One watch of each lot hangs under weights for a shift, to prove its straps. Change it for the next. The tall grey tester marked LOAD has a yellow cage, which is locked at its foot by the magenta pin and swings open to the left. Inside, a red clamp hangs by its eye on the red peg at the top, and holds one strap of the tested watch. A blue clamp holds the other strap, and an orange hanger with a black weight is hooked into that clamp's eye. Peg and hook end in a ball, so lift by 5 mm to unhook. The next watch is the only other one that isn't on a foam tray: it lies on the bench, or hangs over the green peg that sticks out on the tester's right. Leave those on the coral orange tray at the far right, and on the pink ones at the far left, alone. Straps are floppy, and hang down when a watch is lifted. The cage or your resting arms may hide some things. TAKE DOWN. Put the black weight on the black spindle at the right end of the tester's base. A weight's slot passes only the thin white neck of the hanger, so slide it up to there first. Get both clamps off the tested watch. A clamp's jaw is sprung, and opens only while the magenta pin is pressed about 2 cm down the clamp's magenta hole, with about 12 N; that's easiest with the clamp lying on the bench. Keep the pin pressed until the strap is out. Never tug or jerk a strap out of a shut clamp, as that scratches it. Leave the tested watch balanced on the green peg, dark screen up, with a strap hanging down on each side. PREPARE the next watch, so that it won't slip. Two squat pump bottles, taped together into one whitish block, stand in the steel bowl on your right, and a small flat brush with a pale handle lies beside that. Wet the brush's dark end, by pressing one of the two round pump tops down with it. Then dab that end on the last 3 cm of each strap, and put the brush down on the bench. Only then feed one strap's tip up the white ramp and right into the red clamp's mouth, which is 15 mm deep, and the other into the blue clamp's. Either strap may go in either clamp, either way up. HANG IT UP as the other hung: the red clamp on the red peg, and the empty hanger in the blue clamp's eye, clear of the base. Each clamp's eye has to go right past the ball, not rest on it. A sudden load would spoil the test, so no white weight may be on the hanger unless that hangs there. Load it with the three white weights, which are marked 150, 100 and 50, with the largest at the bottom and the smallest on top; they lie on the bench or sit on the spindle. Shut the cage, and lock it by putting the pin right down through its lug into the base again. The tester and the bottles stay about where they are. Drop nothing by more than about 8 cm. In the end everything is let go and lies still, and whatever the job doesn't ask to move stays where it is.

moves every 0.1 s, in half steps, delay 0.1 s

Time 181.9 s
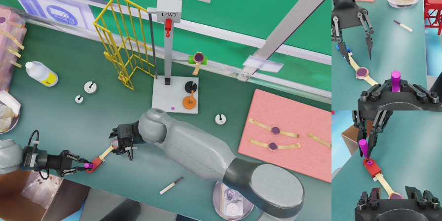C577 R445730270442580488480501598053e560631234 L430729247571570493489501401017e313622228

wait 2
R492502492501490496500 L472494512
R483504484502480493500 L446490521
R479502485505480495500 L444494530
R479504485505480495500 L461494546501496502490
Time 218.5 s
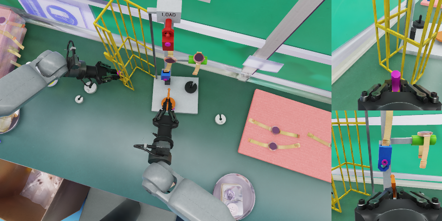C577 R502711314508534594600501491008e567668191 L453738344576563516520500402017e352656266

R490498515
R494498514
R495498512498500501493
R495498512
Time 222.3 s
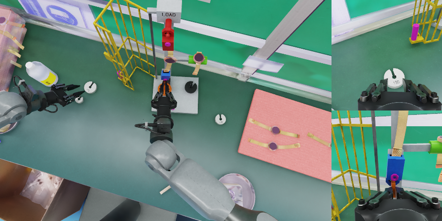C577 R499710330501536593600502498008e564668200 L411735327551570550569501427033e319639237

L494500491500496500500
L492500494
L498500492
L499500496
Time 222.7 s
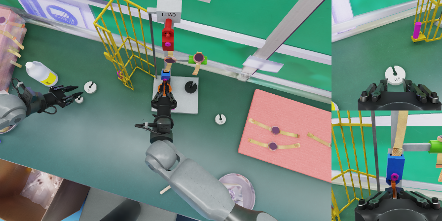C577 R499710330501536593600502498008e564668200 L409736327550570551570502429033e318638236

L501500496
L501500496
L501500496
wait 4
R500500500500500500527 L500500500498498501540
R500500500500500500527 L500500500500498500540
R500502500498500501522 L502498501500500500529
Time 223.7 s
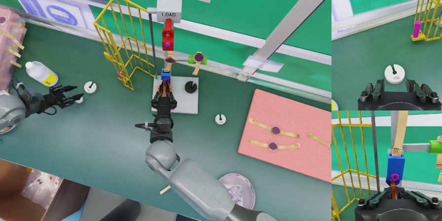C577 R499710330501536593600502498020e564668200 L409736326550570551571501430054e318638236

R500502500498500501506 L500500500500500500511
hold
hold
hold
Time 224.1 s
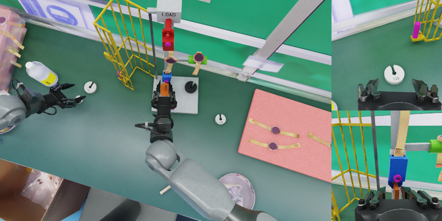C577 R499710330501536593600502498033e565667200 L409735326550570551571501429074e318638236

hold
R498488471 L514518515
R498480449 L523532525
R500486454 L520526521
R504494462 L509518516
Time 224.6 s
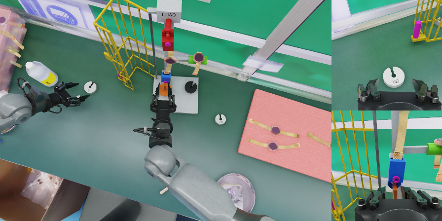C577 R498707325500536593600503498033e566666198 L412739328550570551571501429074e321642238

R504494462 L510516514
R500494463 L513516511
R502496468 L509514510
R502498477 L505510509
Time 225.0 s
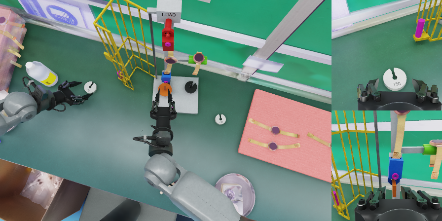C577 R498705319501536593600503498033e568665194 L414742331550570551571501430074e323646240

R502502485 L506508509
R502504493 L508508508
R503504495 L508508506
R503504495 L505508505
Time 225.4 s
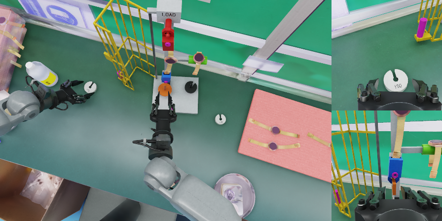C577 R498704317501536593600502498033e569665193 L415744333550570551571501430074e324648242

R503504495 L506508507
R501504498 L508508506
L507508504
L503504503
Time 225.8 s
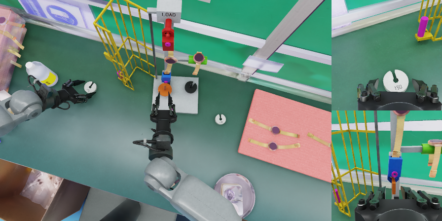C577 R498704316501536593600502498033e569664193 L416746334549570551571501430074e326649242

hold
hold
hold
hold
R500500500500500500531 L502500499498500501460
